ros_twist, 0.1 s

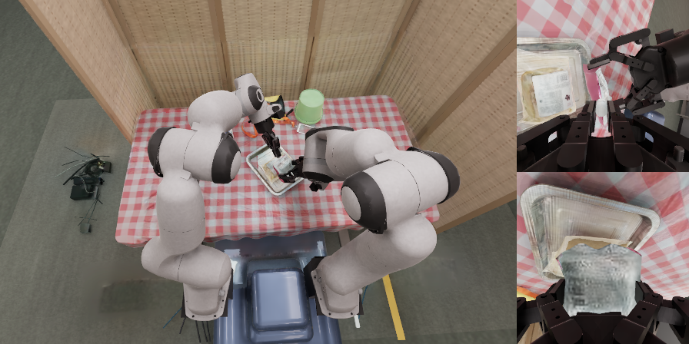R 414 -77 107, 39 58 -71, -79 61 7, 76. L 460 -34 171, -56 -39 -73, -65 -34 68, 13. Camera -134 43 1132, 46 0 -89, -2 -100 -1

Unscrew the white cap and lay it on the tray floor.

right_twist: {linear: {x: 0.005, y: 0.006, z: -0.002}, angular: {x: 0.00, y: 0.00, z: 0.00}}
right_gripper: {position: 0.037}
left_twist: {linear: {x: 0.006, y: 0.002, z: 0.004}, angular: {x: 0.74, y: 0.50, z: 0.95}}
left_gripper: {position: 0.000}
